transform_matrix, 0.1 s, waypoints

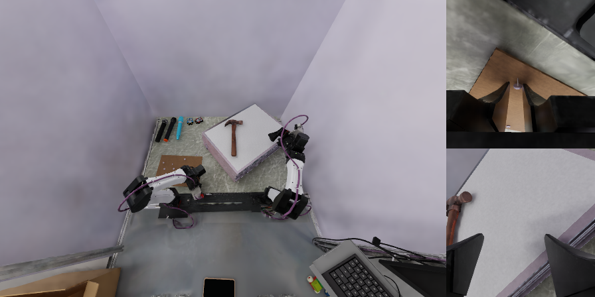R 341 -351 252, 93 15 -33, -4 -85 -52, 87. L 123 199 20, -2 -1 -100, -50 87 0, 18. Camera -170 18 977, 51 -3 -86, -2 -100 3
right matrix: 0.358 -0.040 0.933 0.341 -0.498 -0.853 0.155 -0.351 0.790 -0.520 -0.326 0.252; gripper: 0.087
left matrix: -0.867 -0.499 -0.016 0.123 -0.499 0.867 -0.010 0.199 0.019 0.000 -1.000 0.020; gripper: 0.018

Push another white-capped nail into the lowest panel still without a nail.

right matrix: 0.358 -0.039 0.933 0.342 -0.498 -0.853 0.155 -0.351 0.790 -0.520 -0.325 0.252
left matrix: -0.865 -0.500 -0.026 0.123 -0.500 0.866 -0.014 0.199 0.029 0.001 -1.000 0.020; gripper: 0.002
